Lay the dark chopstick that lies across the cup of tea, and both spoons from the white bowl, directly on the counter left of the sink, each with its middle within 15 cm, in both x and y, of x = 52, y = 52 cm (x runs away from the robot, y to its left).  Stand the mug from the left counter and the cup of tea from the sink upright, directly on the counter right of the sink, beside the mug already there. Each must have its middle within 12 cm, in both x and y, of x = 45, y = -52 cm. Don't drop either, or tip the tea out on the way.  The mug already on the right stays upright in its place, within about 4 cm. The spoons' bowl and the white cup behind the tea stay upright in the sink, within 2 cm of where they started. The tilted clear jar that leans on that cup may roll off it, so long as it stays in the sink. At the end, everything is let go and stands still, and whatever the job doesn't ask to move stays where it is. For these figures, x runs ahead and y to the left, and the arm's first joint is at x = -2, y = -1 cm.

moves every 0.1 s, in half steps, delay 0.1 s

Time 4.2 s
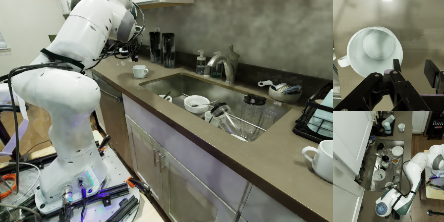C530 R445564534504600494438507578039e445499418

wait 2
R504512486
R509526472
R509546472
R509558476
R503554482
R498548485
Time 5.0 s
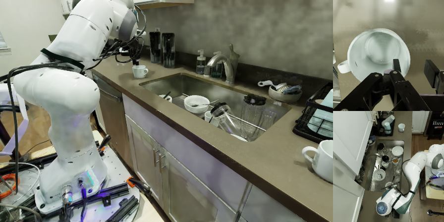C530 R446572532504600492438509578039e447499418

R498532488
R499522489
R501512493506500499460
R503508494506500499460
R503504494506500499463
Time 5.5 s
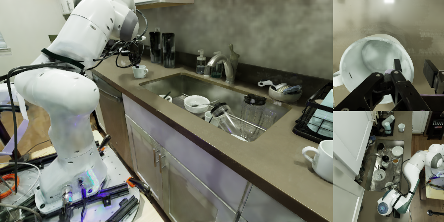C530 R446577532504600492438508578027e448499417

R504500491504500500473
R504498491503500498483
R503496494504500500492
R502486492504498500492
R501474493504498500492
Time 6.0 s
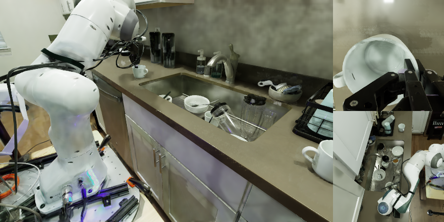C530 R446577532504600493439508578008e448498417

R501452493
R498436492
R495420491
R493412488
R490432487
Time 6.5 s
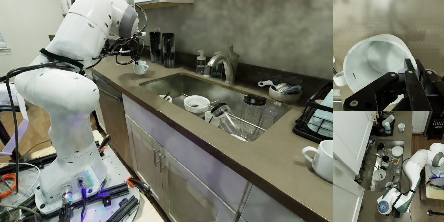C530 R448568532506600495440507579007e448495415

R487456489
R487480489498494504493
R488492491496494505493
R490494490496494505493
R490494490496494505493
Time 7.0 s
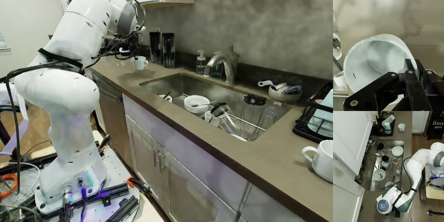C530 R447563531506600495440507579007e447494415

R492492493498496504493
R494492497
R496494498
R499496498
hold
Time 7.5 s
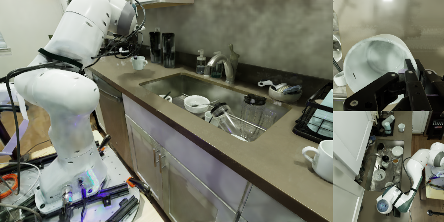C530 R446562531504600494438507578007e447493413

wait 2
R516494475
R531488450
R559480406
R580476374
R598476350
R605480332
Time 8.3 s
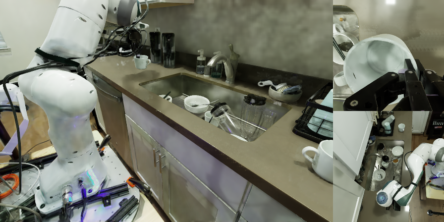C530 R456557518501600493438506578007e449483403

R608488326503500494493
R605494325503500494493
R605502329504500491493
R608504335504500491493
R614506341504500491493
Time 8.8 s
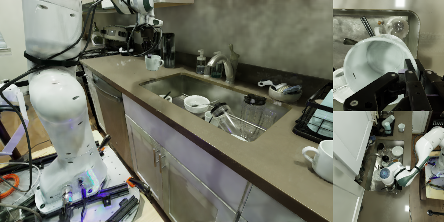C530 R477554489501600492438507578007e446468381

R618506343505500493493
R619504349507498492493
R618504352507498492493
R618502355507498492493
R615502359505498493493
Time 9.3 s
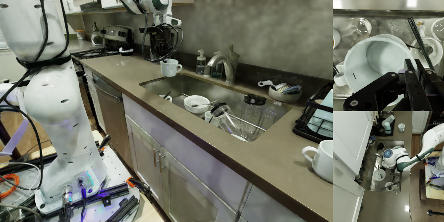C530 R501554460501600492438507578007e436461367

R617502362505498493493
R617504366506498494493
R618504368506498494493
R619504370505498493493
R621504369505498493493
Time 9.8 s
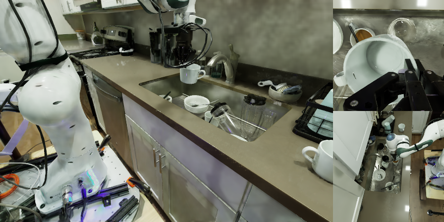C530 R523553432501600493439506579007e433460361

R622504371503498494493
R624504370502496492493
R629504371501496493493
R635506373501496493493
R640508374499496494493
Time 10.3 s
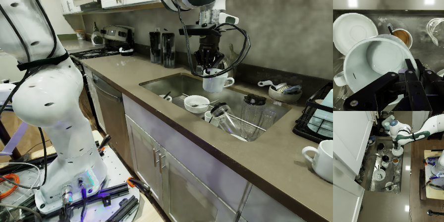C530 R543552405501600495439504579007e437460358

R647508375498496492493
R652510374496496493493
R653510373496496493493
R655510372497496495493
R652512374497496495493
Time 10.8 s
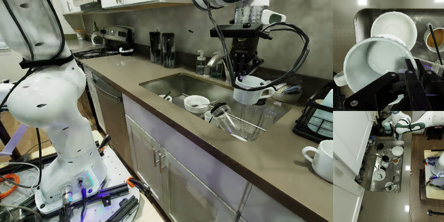C530 R565552379503600496439504579007e448462356

R649514374495496496493
R629516394496496498493
R608518415
R576516452
R549512481
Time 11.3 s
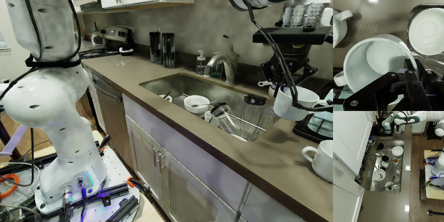C530 R584553358504600496439506579007e462467353

R531510498
R523506503
R518506503
R518508503
R515510503
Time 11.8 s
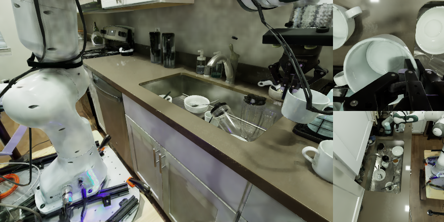C530 R587553357504600496438506579007e465469353

R510508501
R506506499
R504500495
R501498495
R500496496
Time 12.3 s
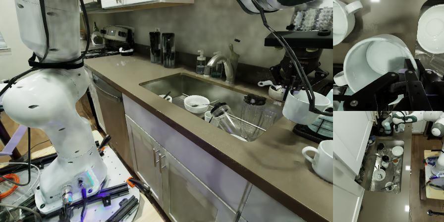C530 R588554358504600495438506578007e467470353

R498498497
hold
hold
R496500500
R497500502
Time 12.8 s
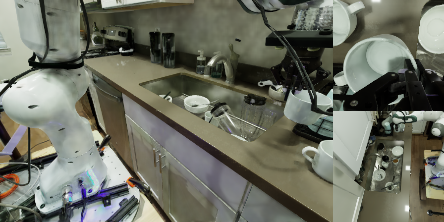C530 R588554358504600495438506578007e467470353

R496500500
hold
R495520499
R495540499
R494572497
R498596497
R501600497
R502596496
R505572497
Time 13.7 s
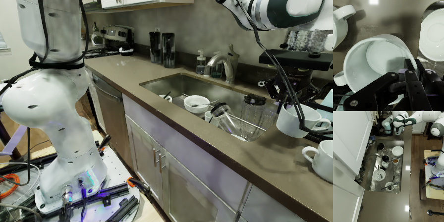C530 R586569357502600495437505578007e469471353

R506550499
R508530498499502494493
R509520500499502494493
R509516500499502494493
R509516500500504496493
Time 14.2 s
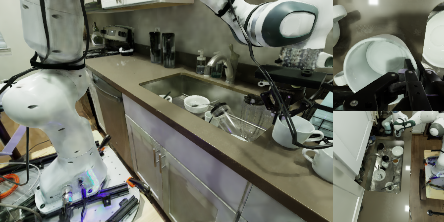C530 R586575357502600495437505577007e471472353

R509514500500504496527
R510514501500504496527
R510510501500502496526
R509512500500502496517
R507512501500502496508
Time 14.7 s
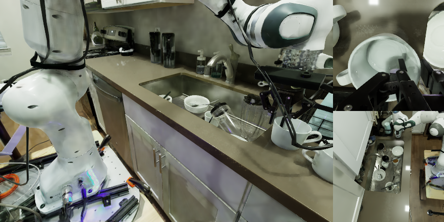C530 R586575357502600495437506577034e471472353

R507512501
R504512500
R503512501
R500508500
R500504500
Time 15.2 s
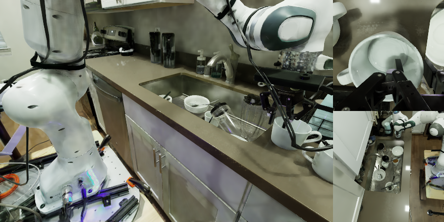C530 R587577357504600495438507578034e471472353

hold
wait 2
R500466500
R500432500
R479424532499492503500
R451428563499484505500
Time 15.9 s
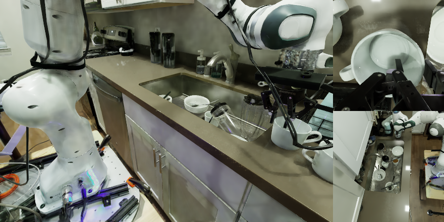C530 R588572358506600495438508578034e470471354

R421466605499472510500
R400502631498464513500
R387528641497460515500
R381538639496458516500
R384538633496458514500
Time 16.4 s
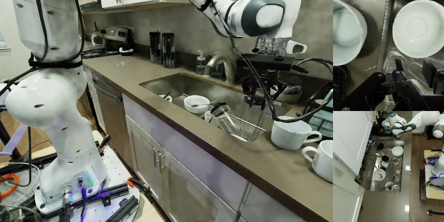C530 R575572382501600494424505565034e464468358

R388536631497460511500
R391534629498466508492
R396534628499472505492
R409550614500478504490
R419566601499482503500
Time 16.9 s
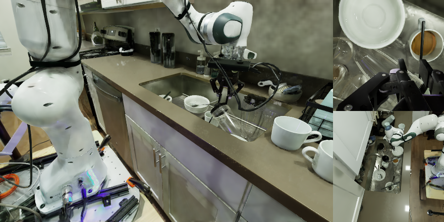C530 R555582410496600492412500548025e461468364

R448578562501488502500
R472584532
R492562509
R502534499
R504510500
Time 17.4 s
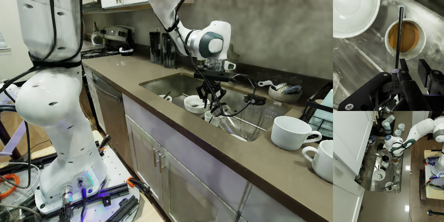C530 R548595418496600492410500543022e463469367

R506498499
R505494497
R505494497
R505494497
R503494498
R503496501
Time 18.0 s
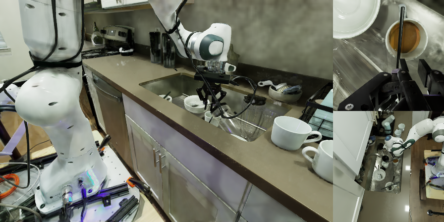C530 R549595418496600493410500544022e463470367

hold
hold
hold
hold
hold
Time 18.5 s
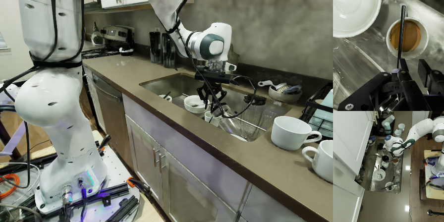C530 R549594418496600493410500543022e464470367

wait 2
R494524485500504500500
R489548472
R484580461502508499500
R482606457503510498500
R488614467503508498500
R494612481
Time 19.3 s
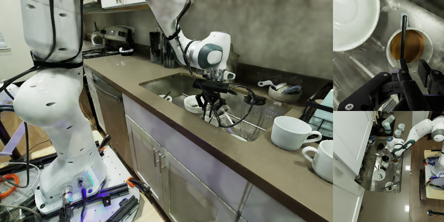C530 R546606412496600494411499546022e466471367

R498590492
R502570499
R504548500
R506534499
R506524499498502497478
